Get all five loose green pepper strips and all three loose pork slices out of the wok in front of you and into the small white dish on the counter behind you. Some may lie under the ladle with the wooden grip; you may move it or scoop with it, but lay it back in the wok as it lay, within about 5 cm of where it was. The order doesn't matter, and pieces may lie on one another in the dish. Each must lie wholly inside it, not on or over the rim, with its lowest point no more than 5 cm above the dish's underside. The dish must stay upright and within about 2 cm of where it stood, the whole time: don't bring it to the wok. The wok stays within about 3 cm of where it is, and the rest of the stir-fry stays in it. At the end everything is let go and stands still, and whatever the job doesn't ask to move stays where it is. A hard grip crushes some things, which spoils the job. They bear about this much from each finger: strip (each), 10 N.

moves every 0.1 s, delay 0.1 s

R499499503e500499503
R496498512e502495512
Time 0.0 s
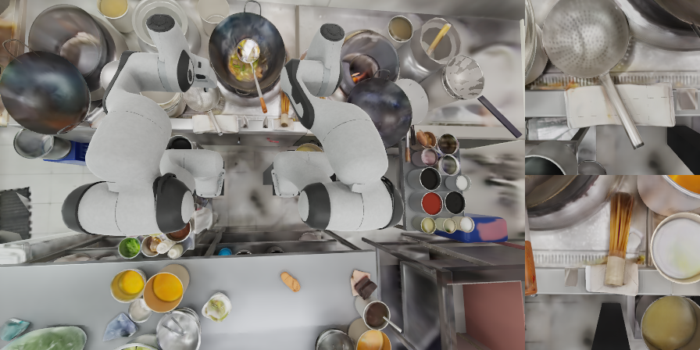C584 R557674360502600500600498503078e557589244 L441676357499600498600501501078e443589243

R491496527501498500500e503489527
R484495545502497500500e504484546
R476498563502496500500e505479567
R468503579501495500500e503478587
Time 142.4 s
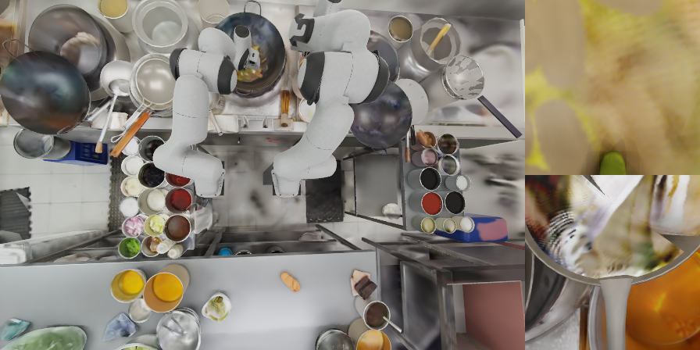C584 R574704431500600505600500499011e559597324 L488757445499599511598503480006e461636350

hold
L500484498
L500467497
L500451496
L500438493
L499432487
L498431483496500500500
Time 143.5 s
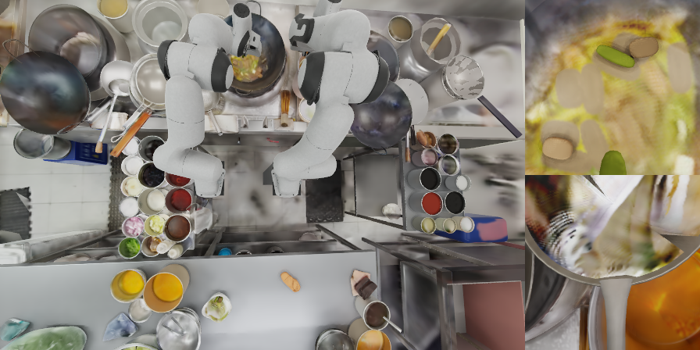C584 R574704431500600505600500499011e559597324 L489733448499599515598504481006e459623344

L498497483496500500500
L499495486496500500500
L499493489497500500500
L500492492
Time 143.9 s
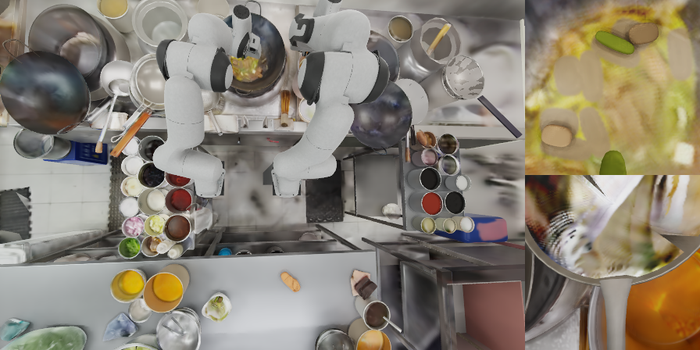C584 R574704431500600505600500499011e559597324 L488734445499599512598504481006e459621343

L500493495
L500497498
hold
L500503501
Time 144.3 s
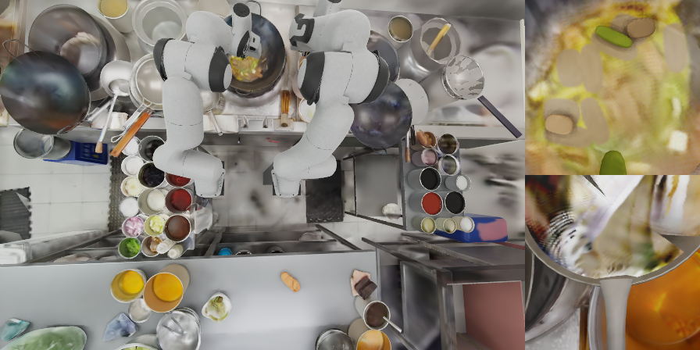C584 R574704431500600505600500499011e559597324 L488731444499599511598503481006e459619342

L500503501
L501503502
L501502503
L501502503
L501502503
L501502503
L501502503
L492499505501500500500e498501501
L465489510501497503500e493495498
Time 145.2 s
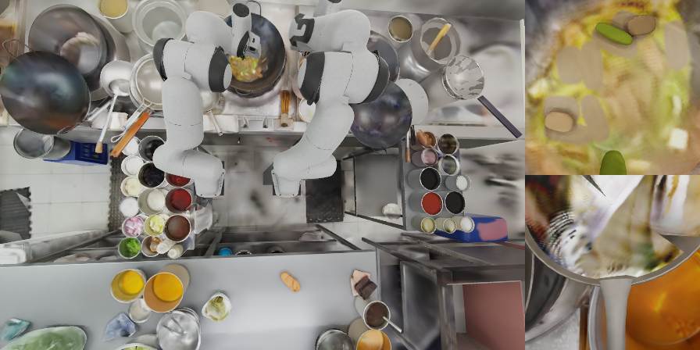C584 R574704431500600505600500499011e559597324 L488732443499599511598503481006e458619342

L424474515502492508500e484485493
L374453517502487513500e475474485
L393456510501489511500e478474485
L363438499501486514500e472464476
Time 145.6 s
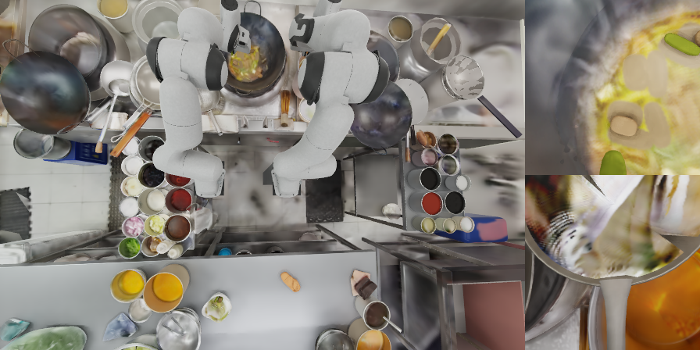C584 R574704431500600505600500499011e559597324 L461725449490599512599511491006e454616341

L407453491500490510500e482471479
L368437475499484514500e476462469
L405452474499488510500e483470474
L358432453498481513500e474461462
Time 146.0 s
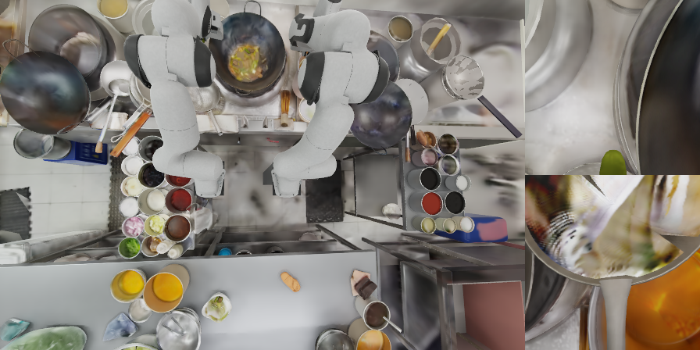C584 R574704431500600505600500499011e559597324 L426710448479597510598521505006e446609336

L397447458499486509500e481469468
L354428429498478511500e473461454
L397446440498483507500e481469462
L362430403497475507500e474463446
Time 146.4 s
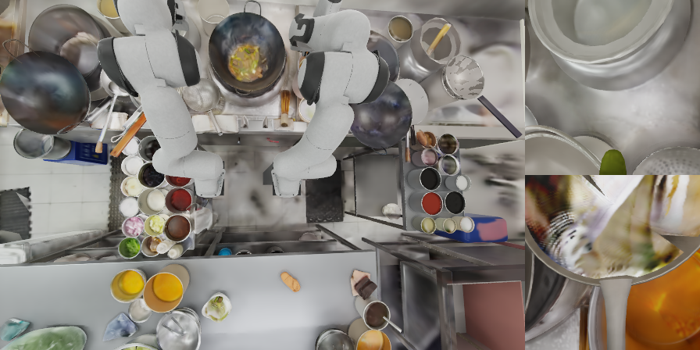C584 R574704431500600505600500499011e559597324 L392695437470595505593529521006e439602329

L406449423498482505500e483471457
L378438381497474504500e477467440
L419456408498481502500e485475452
L399450364498474499500e481472435
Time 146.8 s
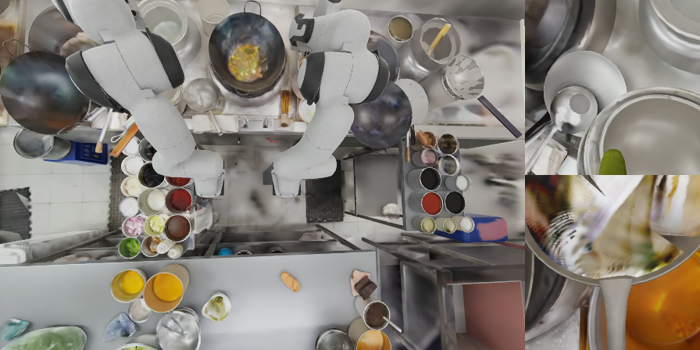C584 R574704431500600505600500499011e559597324 L350676408465593494583534544006e432594315

L435465397499481499500e488479449
L423464355499474496500e485477432
L453477393500482497500e491483446
L449480356500476493500e490484432
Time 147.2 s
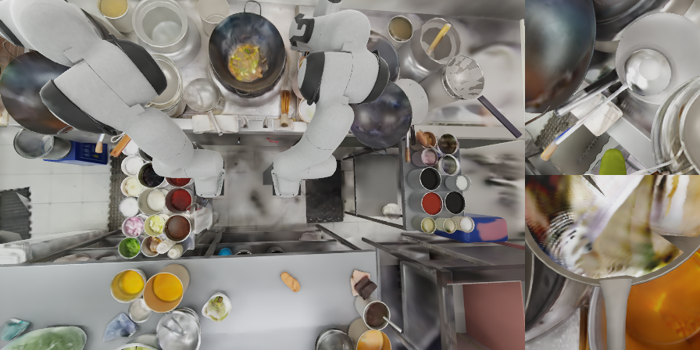C584 R574704431500600505600500499011e559597324 L325665372470594485571533562006e427588301

L471488396501483495500e495488447
L472493364501478491500e495490434
L481501346503475489500e498492424
L491503380502481491500e500494438
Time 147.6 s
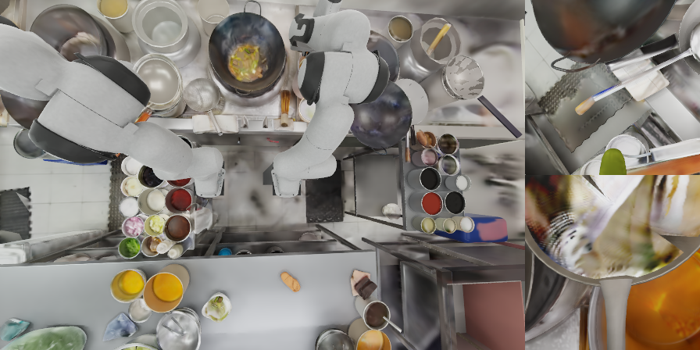C584 R574704431500600505600500499011e559597324 L314663339480596480559528575006e424586289

L502512379505481489500e501497432
L514519395506483488500e503501434
L518522408505485488500e503503442
L517519433504489491500e503504453
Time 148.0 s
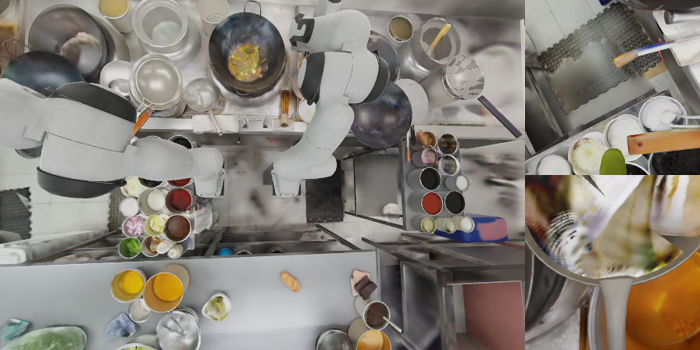C584 R574704431500600505600500499011e559597324 L312666297497598481542518589006e424585272

L513512463503495495500e503503466
L509506486
L506503497
L504503499
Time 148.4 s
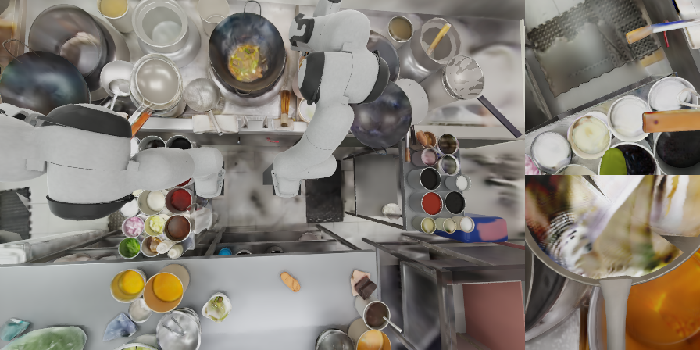C584 R574704431500600505600500499011e559597324 L314668288502599486539512591006e425585264

L503502499
L503502498
L503502498
L502501499
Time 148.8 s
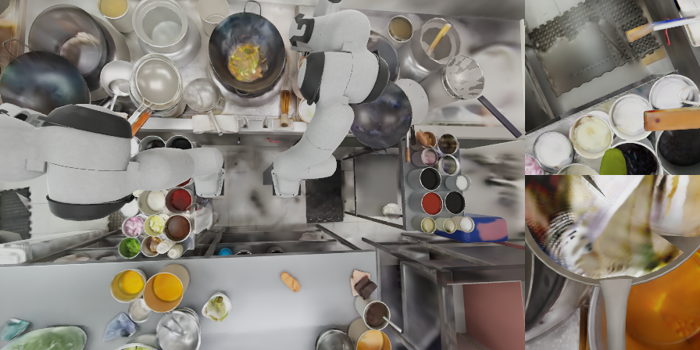C584 R574704431500600505600500499011e559597324 L314669287502599484540514590006e425585264

hold
hold
L497497493501497501500e500501495
L487489472503494503500e501502487
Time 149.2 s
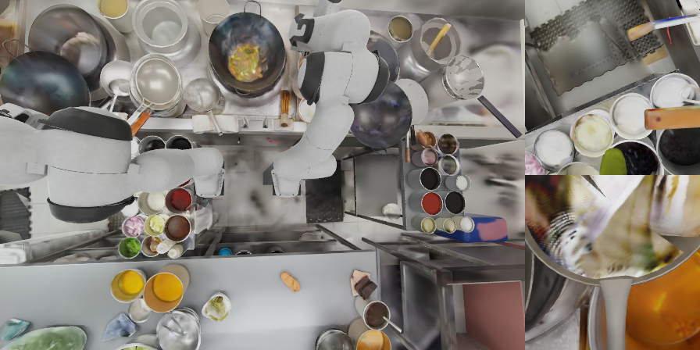C584 R574704431500600505600500499011e559597324 L315669287502599484539514591006e425585262

L475476439506488506500e503505475
L464463397510481510500e506508459
L462453351514474514500e511514443
L473463380512480512500e511512452
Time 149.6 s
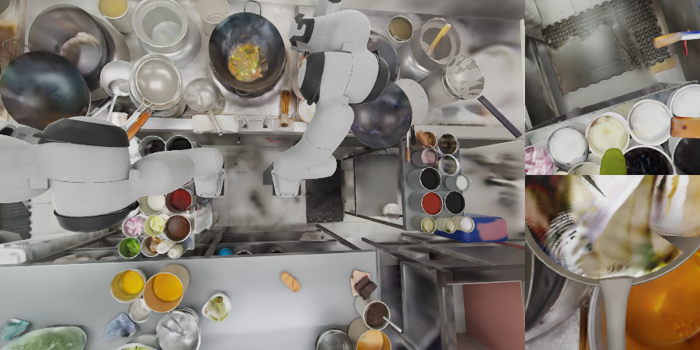C584 R574704431500600505600500499011e559597324 L309664269499599487526513596006e426587257

L486466351513477514500e517518442
L493477401509485510500e513513461
L505480357509478513500e517519454
L504483396505484510500e513514469
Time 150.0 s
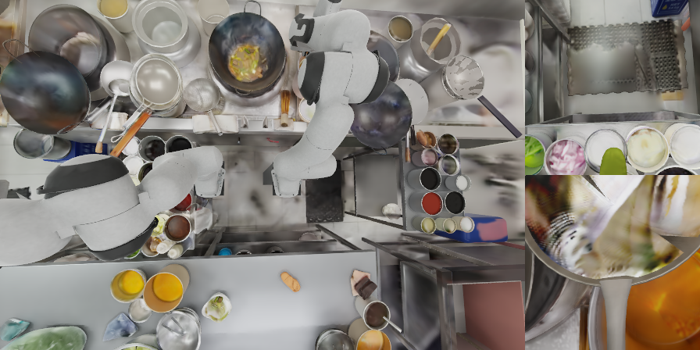C584 R574704431500600505600500499011e559597324 L306657223490600498497501600006e430592240

L528490341506475512500e521523457
L522491382504483510500e517518468
L555505332505474511500e526529456
L542502378503482510500e520522467
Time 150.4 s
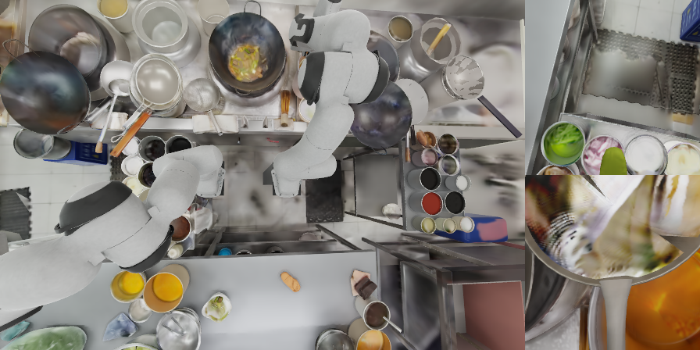C584 R574704431500600505600500499011e559597324 L315659187486599500476496597006e435597230

L582521336503473509500e530534458
L561513383501481508500e523526470
L606534350501473506500e532537464
L577520394500481506500e523527475
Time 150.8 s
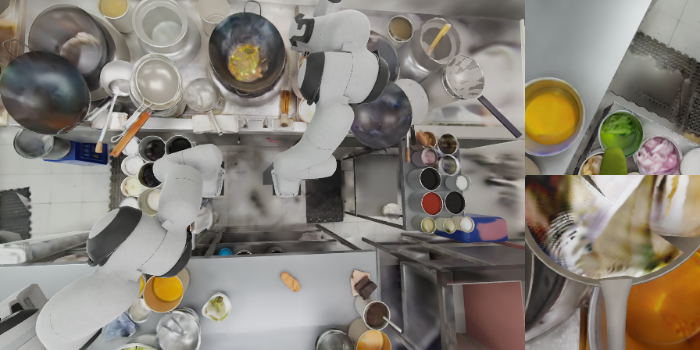C584 R574704431500600505600500499011e559597324 L339670146483599501451491587006e443606218

L624542371500474503500e532538471
L590524408498482504500e524527480
L635545394498476501500e532537478
L597525424497483502500e524527485
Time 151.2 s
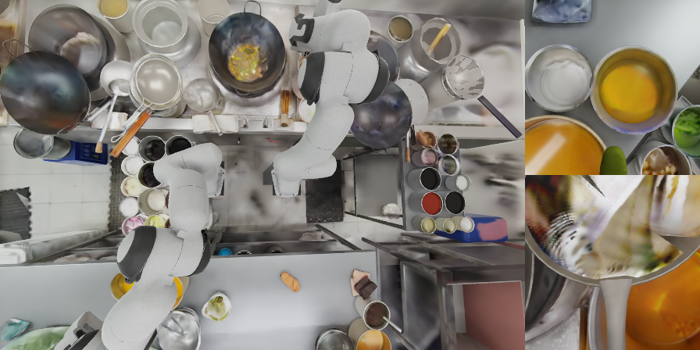C584 R574704431500600505600500499011e559597324 L372688116485599502431488572006e451616210

L638544418497478498500e531536484
L598523440495485499500e522525490
L632537440496482496500e527532490
L593517455495488498500e519521494
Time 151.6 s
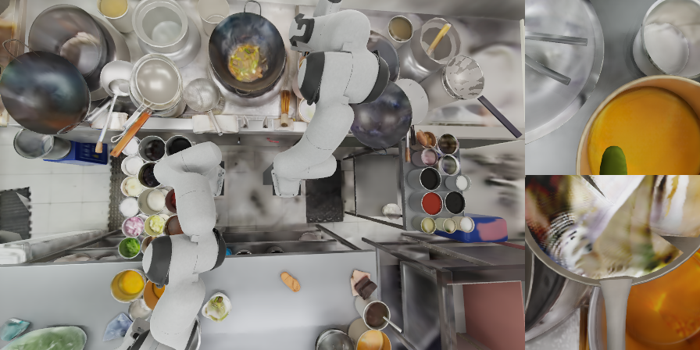C584 R574704431500600505600500499011e559597324 L408708099490599503417490555006e459627205

L618527458495485496500e524526495
L626529465495485494500e526528496
L599514470494489496500e520520498
L591509474494491497500e519518499
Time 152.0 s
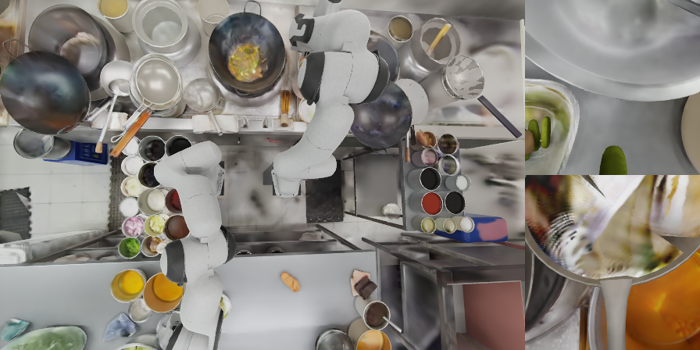C584 R574704431500600505600500499011e559597324 L446728094499600506408496540006e466636203

L565496477493494498500e512511500
L542483477493497498500e506504501
L525474476492499500500
L515468477492500501500
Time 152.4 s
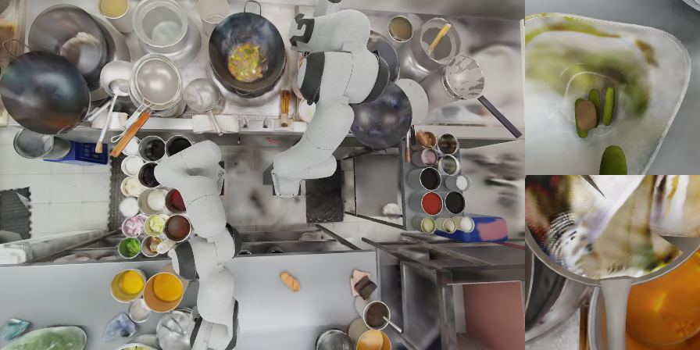C584 R574704431500600505600500499011e559597324 L458735094501600507406498535006e470641202

L513466477492500501500
L512466478492501501500
L512467479492501501500
L511470482493501501500
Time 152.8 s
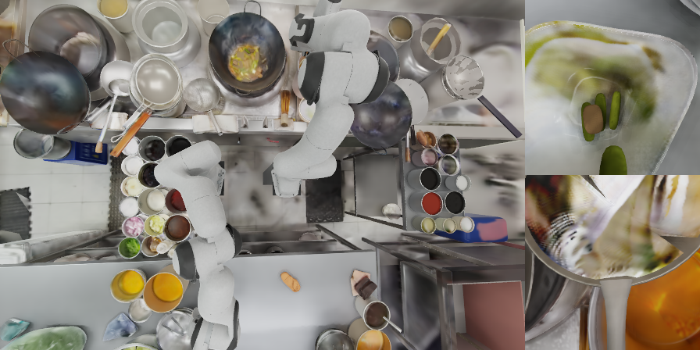C584 R574704431500600505600500499011e559597324 L460732091501600504406499535006e470642202

L508478489495501501500
L504488497
L501496502
L499501504
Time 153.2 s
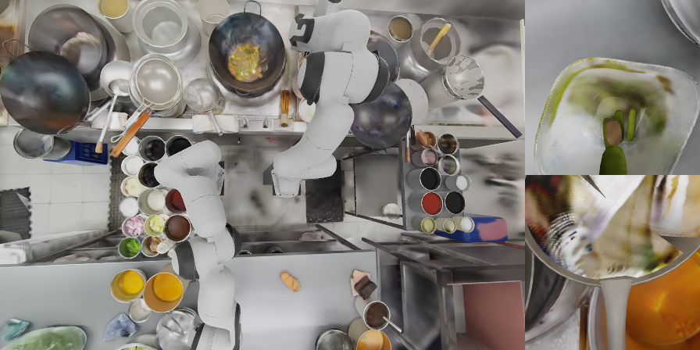C584 R574704431500600505600500499011e559597324 L462726087501600499406501535006e470641202

L498503505
L498503505
L498501504
L499500503
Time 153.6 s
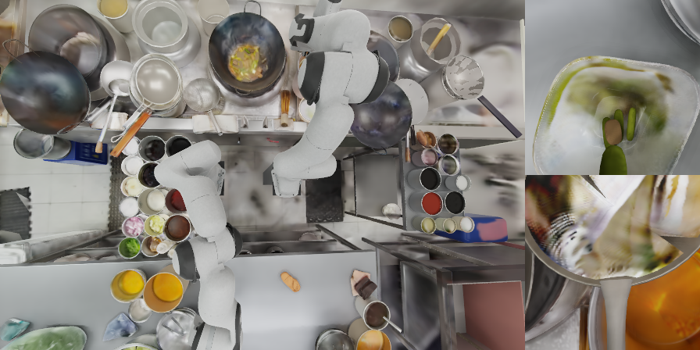C584 R574704431500600505600500499011e559597324 L462727088500600500407500536006e470641203

L499498502
L500497501
L500498500
hold
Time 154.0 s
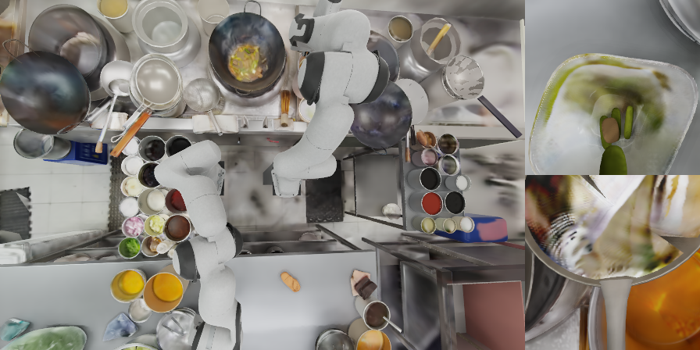C584 R574704431500600505600500499011e559597324 L462727088500600500407500536006e471640203

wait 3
L500516498
L499531496
L499535495
L498546491
